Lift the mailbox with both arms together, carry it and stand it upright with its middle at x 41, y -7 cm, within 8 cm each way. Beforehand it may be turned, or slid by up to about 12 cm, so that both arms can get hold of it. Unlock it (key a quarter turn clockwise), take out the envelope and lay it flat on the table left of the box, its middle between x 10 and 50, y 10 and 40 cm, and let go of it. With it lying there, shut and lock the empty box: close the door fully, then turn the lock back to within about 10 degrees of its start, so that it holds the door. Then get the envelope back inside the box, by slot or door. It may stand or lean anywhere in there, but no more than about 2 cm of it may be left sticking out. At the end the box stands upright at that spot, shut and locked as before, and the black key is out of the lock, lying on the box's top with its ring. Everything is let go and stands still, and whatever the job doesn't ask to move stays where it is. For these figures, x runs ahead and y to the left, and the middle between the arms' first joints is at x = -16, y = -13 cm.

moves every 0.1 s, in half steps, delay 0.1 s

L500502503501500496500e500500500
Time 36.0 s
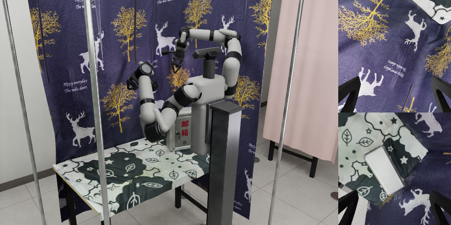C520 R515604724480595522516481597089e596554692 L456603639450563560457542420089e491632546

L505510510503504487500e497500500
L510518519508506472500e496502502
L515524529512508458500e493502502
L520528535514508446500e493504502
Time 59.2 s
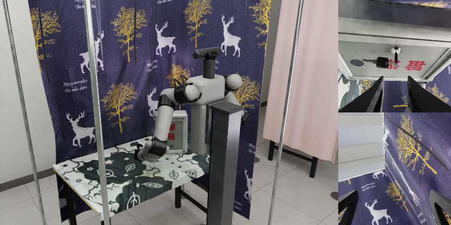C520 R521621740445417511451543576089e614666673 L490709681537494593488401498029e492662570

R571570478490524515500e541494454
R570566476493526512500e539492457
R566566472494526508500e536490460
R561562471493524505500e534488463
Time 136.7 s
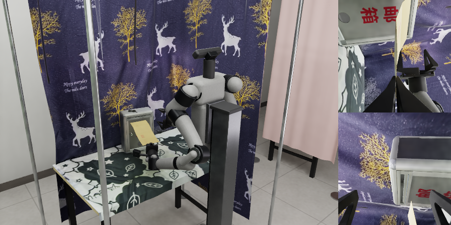C520 R486676712424489564491599507089e604663681 L479701658488484598508402484001e540667559

L511494512e514506514
L508492515
L507492516
L501496514
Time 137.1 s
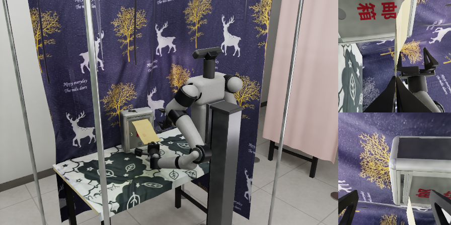C520 R486676712424489564491599507089e604663681 L481700660488483598508402484001e541668561

L496496515
L491496516
L497498510
hold
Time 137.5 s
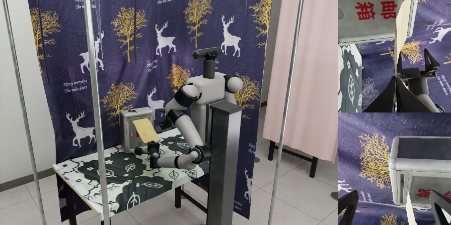C520 R486676712424489564491599507089e604663681 L480700663489482598508402483001e541669563

hold
hold
L500496506
L501492508
L498488512
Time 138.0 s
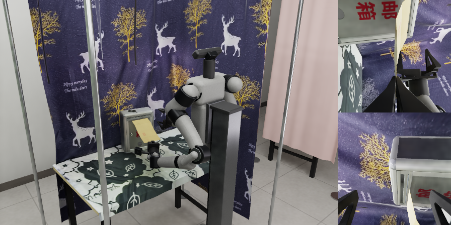C520 R486676712424489564491599507089e604663681 L480700663489483598507402484001e541669563

L497484513
L498488509
L500492503
L502494501
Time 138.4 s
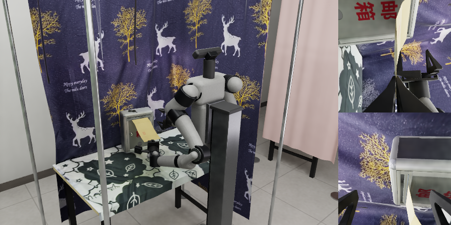C520 R486676712424489564491599507089e604663681 L480699665489483598508402484001e541669564

L502494501
L502494501
L502494501
L500496500
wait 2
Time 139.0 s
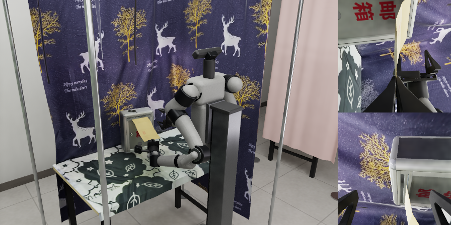C520 R486676712424489564491599507089e604663681 L480698665489483598508402484001e541669564

hold
L499496502
L499492504
L498492509
L495494512
L493496515
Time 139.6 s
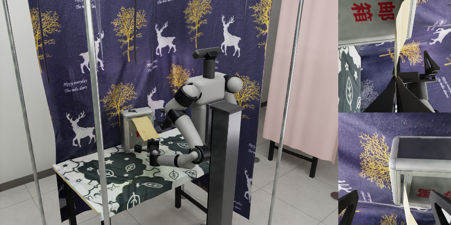C520 R486676712424489564491599507089e604663681 L479697666488483598508402484001e540669564

L491498516
L494500513
L493502512
L493502512
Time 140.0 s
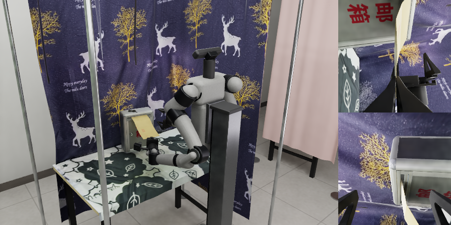C520 R486676712424489564491599507089e604663681 L478696669489482598508402483001e539671566

L494500513
L496502507
L497504503
L499504502
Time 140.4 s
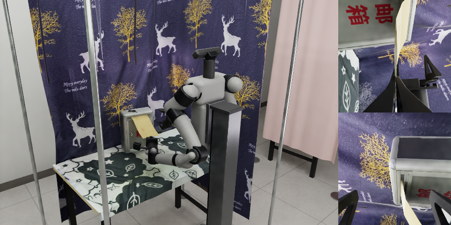C520 R486676712424489564491599507089e604663681 L477696671489482598508402483001e538671567

hold
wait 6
L496476507494500498500
L491450516488500495500
L489426519490502494500
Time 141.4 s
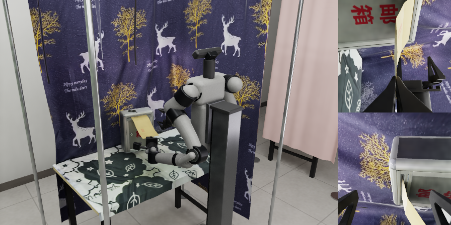C520 R486676712424489564491599507089e604663681 L477694672489487598506401487001e538672568

L486434517487502494500
L486438520488500495500
L486438522491500498500
L486444522494500498500
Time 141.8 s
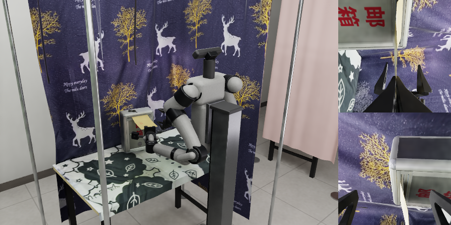C520 R486676712424489564491599507089e604663681 L475682676489497599501400497000e538673571

L485448524496500499500
L485456527
L484462528e457504501
L484472528500500500500e453500494
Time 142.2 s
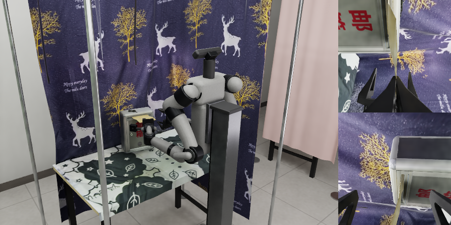C520 R486676712424489564491599507089e604663681 L472673681489500599500400500000e533675575

L488482527
L489490525498502499500
L486498522e458496494
L486504520498498499500e455492485
